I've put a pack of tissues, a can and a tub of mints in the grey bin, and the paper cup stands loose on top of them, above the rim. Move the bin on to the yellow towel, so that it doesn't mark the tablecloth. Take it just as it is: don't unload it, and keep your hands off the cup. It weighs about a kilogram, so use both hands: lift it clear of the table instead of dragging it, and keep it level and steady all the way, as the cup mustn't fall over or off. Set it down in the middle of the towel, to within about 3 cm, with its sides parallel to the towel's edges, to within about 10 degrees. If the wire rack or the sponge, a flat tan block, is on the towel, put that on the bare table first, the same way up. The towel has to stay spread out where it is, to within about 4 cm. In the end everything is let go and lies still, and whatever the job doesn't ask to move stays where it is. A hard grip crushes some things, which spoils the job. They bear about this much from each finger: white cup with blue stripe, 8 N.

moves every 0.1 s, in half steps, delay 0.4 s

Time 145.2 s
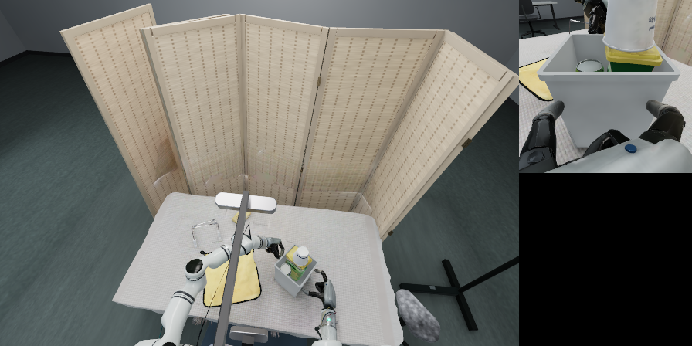C546 R562782350429535562566501575096e603726265 L532781376558554439538548579000e447712332

R466490506502492504500 L530492466495506494500
R466490506502492504500 L530492466495506493500
R466490506503492506500 L530492466495506493500
R466490506503492506500 L530492466493506493500
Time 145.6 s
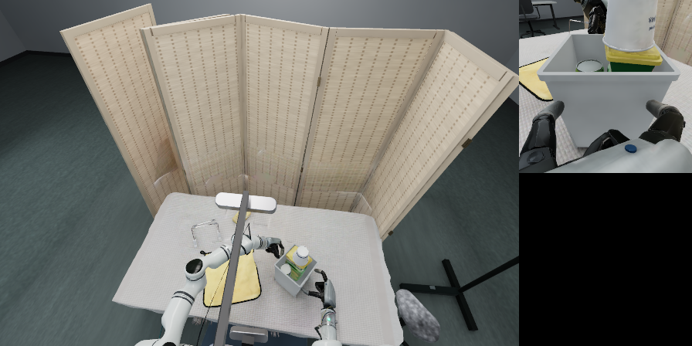C546 R562782351430535562566501575096e603726265 L532781377559553440537548579000e447712332

R466490506503490506500 L530492466493504495500
R466490506503490506500 L530492466493504493500
R466490506502490504500 L530492464495506494500
R466490506502492504500 L530492464493506495500
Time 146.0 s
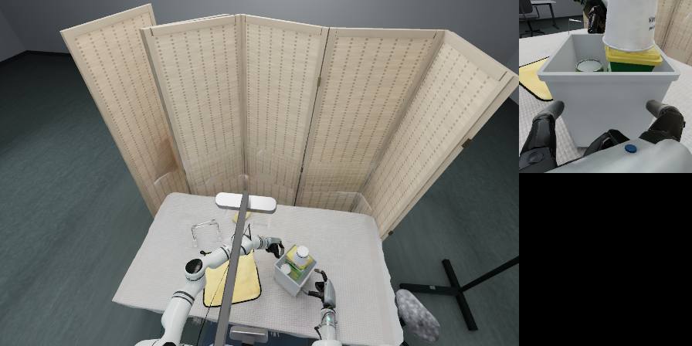C546 R562782351430535562566501575096e603726265 L532781377558554440538547579000e447712332

R466490506502492504500 L530492464493506493500
R466490506502492504500 L530492466491504493500
R466490506503492506500 L530492466491504493500
R466490506505490506500 L530492466493504493500
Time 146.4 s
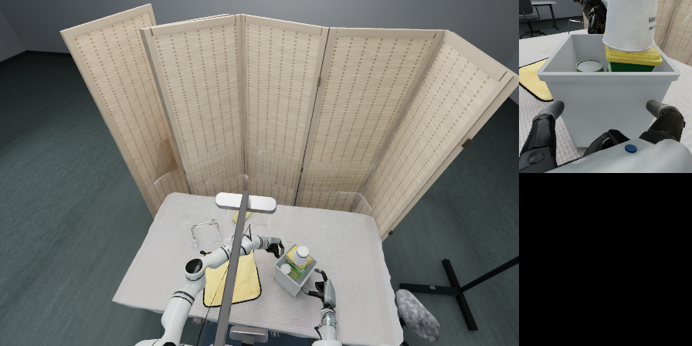C546 R562782351430535562566501575096e603726265 L532781377559555440537547580000e447712332

R466490506505490506500 L530492464493504493500
R466490504502492504500 L530492464493506493500
R466490504502492504500 L530492464493506493500
R466490504502492504500 L530492466491504493500
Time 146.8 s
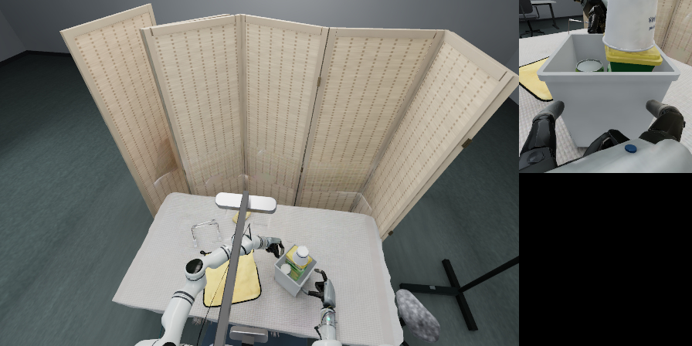C546 R562782351430535562566501575096e603726265 L532781377559554440537548580000e447712332

R466490504502490504500 L530492466491504493500
R466490504502490504500 L530492466493504493500
R466490504502490504500 L530492466493504493500
R466490504502492504500 L530492466493504493500
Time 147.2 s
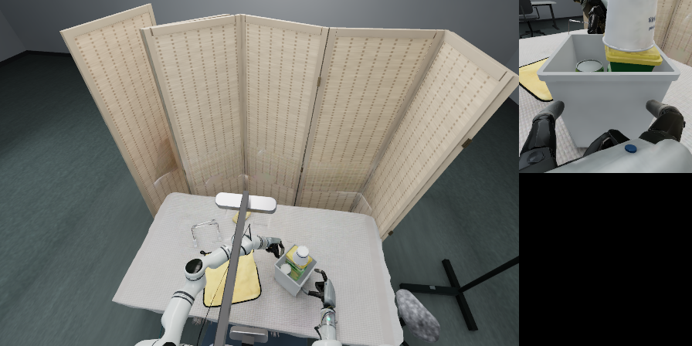C546 R562782351430535562566501575096e603726265 L532781377558555440538547580000e447712332

R462480506504490504500 L534482464493506493500
R457472507505488506500 L538474461493506491500
R455460509505488506500 L538462461493504491500
R453450511507488505500 L536452464493504489500
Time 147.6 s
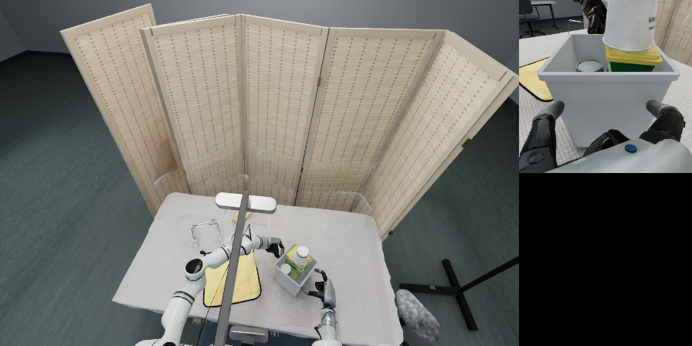C546 R562782351430535562566501575096e603726265 L532781377559554440537548580000e447712332

R441442515509484507500 L522448465495502489500
R433438516509480507500 L510446465494498487500
R415442518507474505500 L490450463497496488500
R402450519507470505500 L476456463497492488500
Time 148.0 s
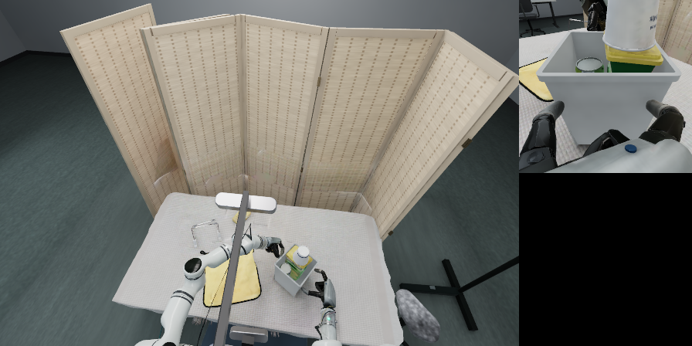C546 R562780351430536561566501575096e604724266 L531778376558554440537548579000e444710333

R419462513507476507500 L496468462497498490500
R419466511507474507500 L498472462497498488500
R407466517507470507500 L486470461494492487500
R397468518505466507500 L473474459495490489500
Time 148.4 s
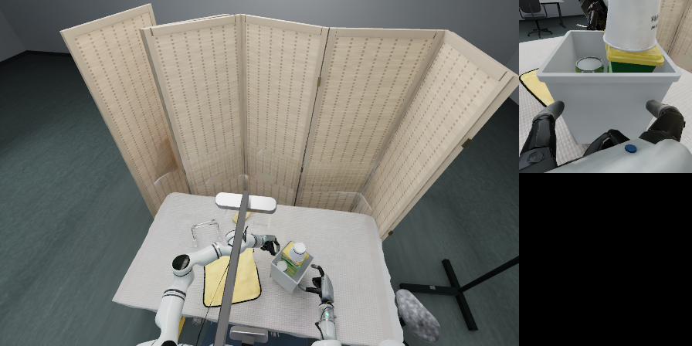C546 R556774353426536557561501579096e605722268 L524772376564553445531548582001e435706334

R399470516505464507500 L475474459497490488500
R401470513505464506500 L477476458497490488500
R401472511505466506500 L479476460497492488500
R400474509507466505500 L482476462499492488500
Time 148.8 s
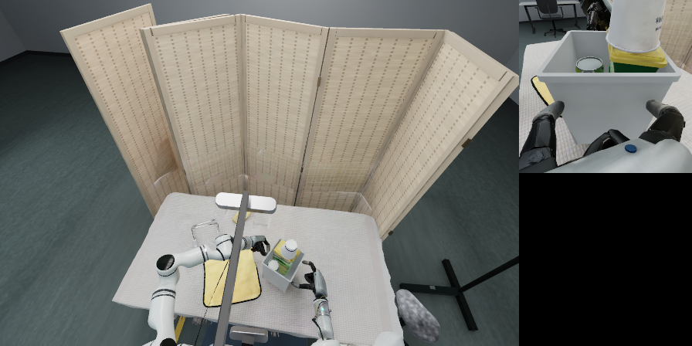C546 R548772355420535549552501585096e605720274 L513770375570553452522548585001e422704333

R400474509507466505500 L482476464498490486500
R400474509505466506500 L482476466498490486500
R400476507503466508500 L484476468499490488500
R402478505503466506500 L486476469499490488500
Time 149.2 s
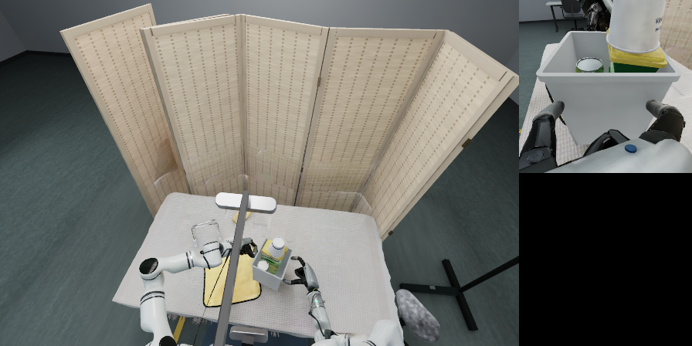C546 R537772359413535535539502592096e604718281 L499770373576553462509548587001e410703329

R402478503504466504500 L486476469501492488500
R400480503505466506500 L487478471500492486500
R400482501503466506500 L487478473500490486500
R399482499502466504500 L485480476501490488500
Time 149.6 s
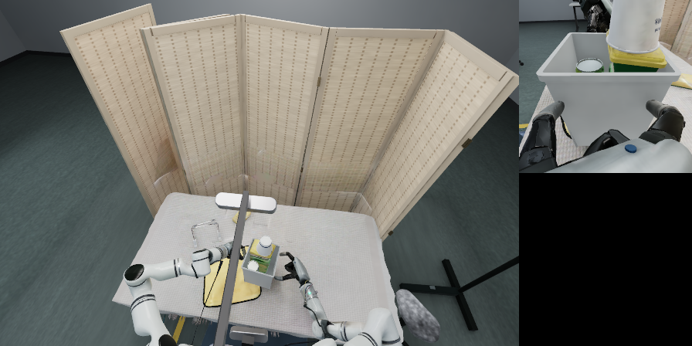C546 R525771363409535522524502597096e602716289 L486770371580554474496548587001e400703324

R399484499502466504500 L487480477501490488500
R397486498502468504500 L486482479501490488500
R395488496502468504500 L486484479503490488500
R395494496503468506500 L486486481503490488500
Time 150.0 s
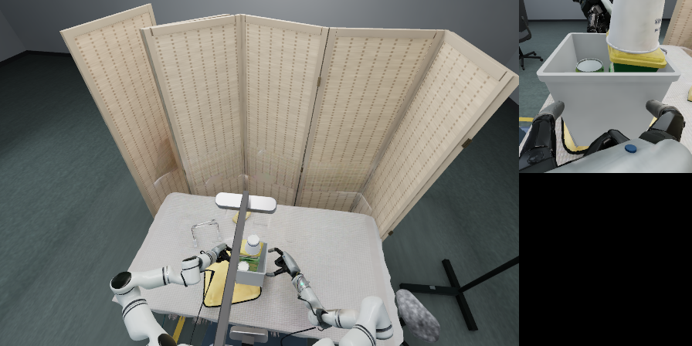C546 R512771367406535506507502600096e597714298 L473770369584553488482548586001e392704317

R397498496502468504500 L488490483503492488500
R420494487504476502500 L513486486503498488500
R430498484504480504500 L521492490503502488500
R430506484501482506500 L521498490505502487500
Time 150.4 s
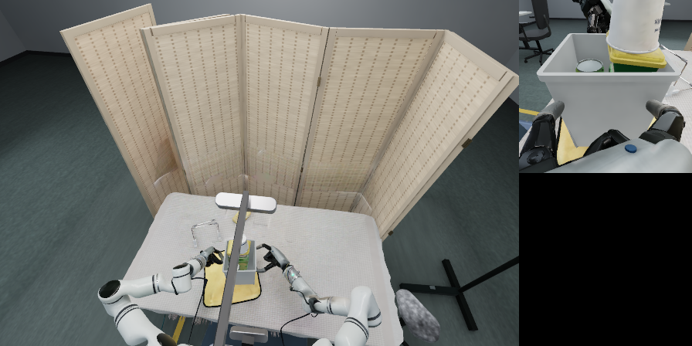C546 R501772371406534494494502600096e591714305 L461771368584553499471548583001e386704311

R433504479502482502500 L525498489502504486500
R443504478502486504500 L537496492502506486500
R449506478502488504500 L544496495504508485500
R451504475500488504500 L548496495504508485500
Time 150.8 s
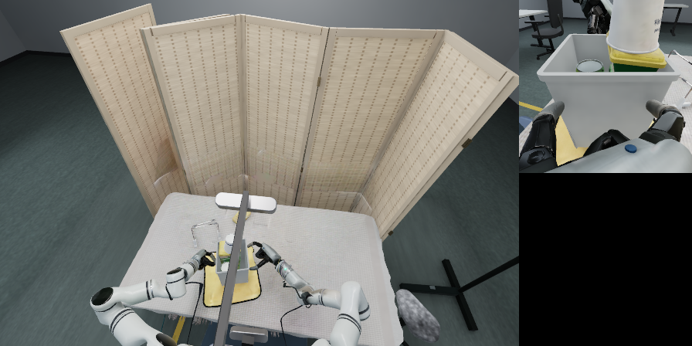C546 R491775374407534484484502599096e584717310 L452774367584554508462548579001e383706305

R455500475500488504500 L550494494502510486500
R459500474500488504500 L552492494502510486500
R459500473501490506500 L553492492502510486500
R461500472502490504500 L553492492504510485500
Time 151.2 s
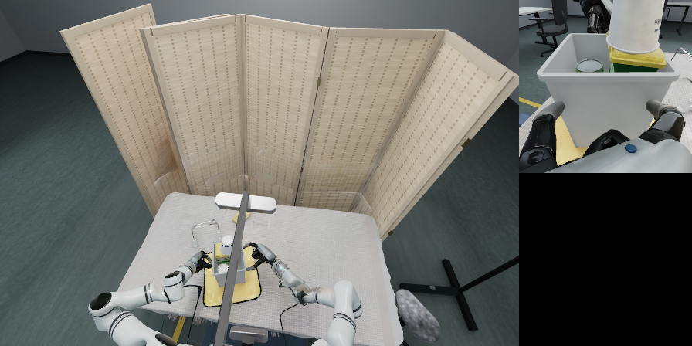C546 R488778375408535482482501598096e580720311 L449777367583554510460548578001e382708303

R462502470502490504500 L553492492502512486500
R464502470500488502500 L555490490500512484500
R464500468500488502500 L555488488500512484500
R462500466500488500500 L553488486500510486500
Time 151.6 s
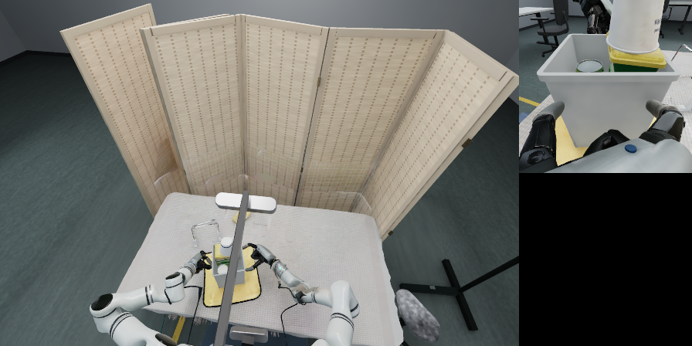C546 R487781375408534482481502598096e578721312 L449780367583555510459547578001e382710302

R462500466500488500500 L551488484500512486500
R462500466500490502500 L551486484500512486500
R464500466498490502500 L551486486500512486500
R464500468498490502500 L551486486500510486500
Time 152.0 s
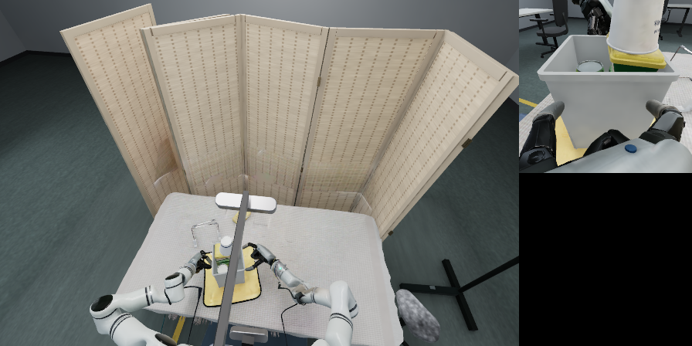C546 R487781376408534482481501598096e578722312 L449780367583554511459547578001e382710302

R466500468498490502500 L553486486500510486500
R466500468498490502500 L553486486501510488500
R466500468498490502500 L553486486501512488500
R466500468498490502500 L553486486501512488500
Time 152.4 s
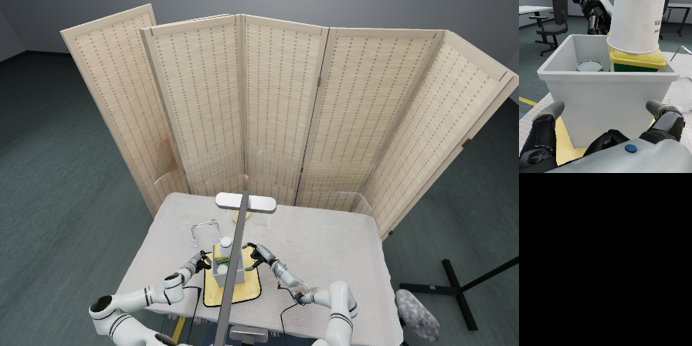C546 R487781376408534482481500598096e578722312 L448780367584554510460547578001e381710301

R466500468498490502500 L553486486500512486500
R466500468498490502500 L553486486500512486500
R475500475498492502500 L537488490501508490500
R484502482498494500500 L523492493499504494500
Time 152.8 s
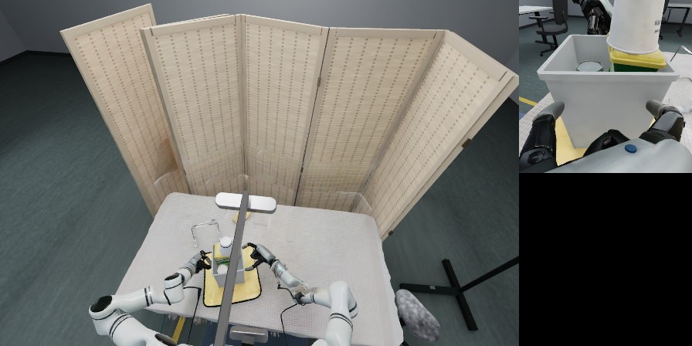C546 R487781376408534482481500598096e578722312 L448780367584554511460547578001e381710301

R493502489498496500500 L510496497500502496500
R502504496500498500500 L496498500500500500500
R514504496 L488498497
R526502497 L477498495
R547498493 L456500485500500500514
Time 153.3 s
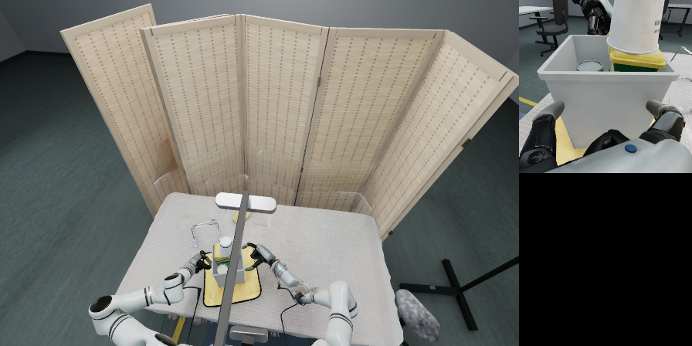C546 R487781375408534482481500598096e578722312 L448780367584554511460547578001e381710301

R565490489 L443502478500500500509
R568486474500500498507 L436502471500498500540
R565482466500500498507 L438500465500498500540
R553484468 L448500470500500500540
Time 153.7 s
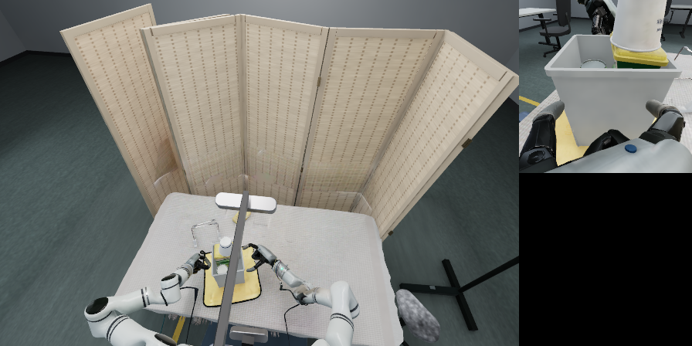C546 R491780374408533481479500598096e581720310 L444780366584553510461547579002e378707296

R544488477 L459500476500500500540
R523494487 L479500488500500500540
R509500495 L492500497500498500532
L500500500500500500518
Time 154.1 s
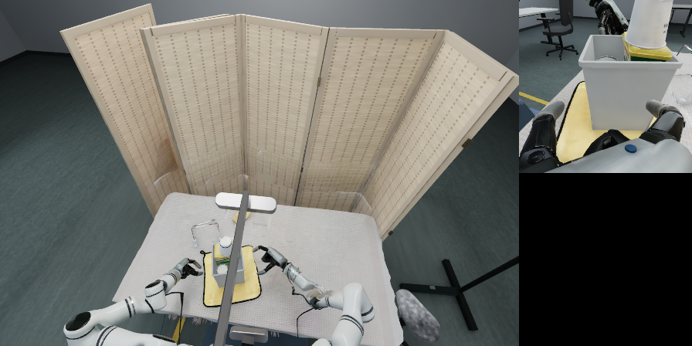C546 R503777369408534480479500598096e589715307 L432780360584553510460547579050e374702286

L498500498500500500508
hold
hold
hold
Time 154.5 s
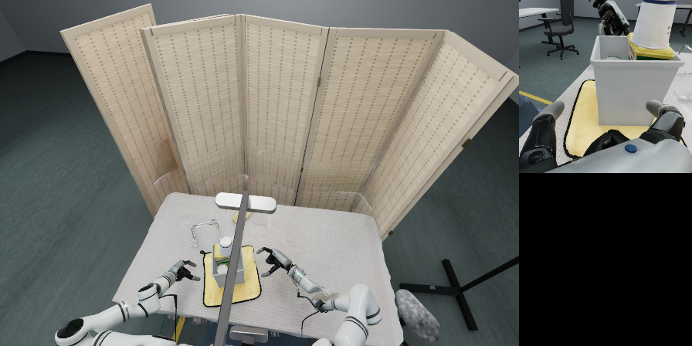C546 R506776367408534480479500598096e592713305 L430780358584553511460547579092e373699282

hold
hold
hold
hold
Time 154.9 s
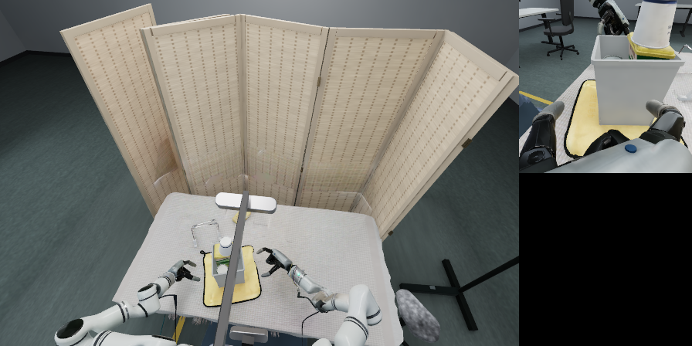C546 R506776367408534481479500598096e592713305 L430780358584553511460547579094e373699282

hold
hold
hold
hold
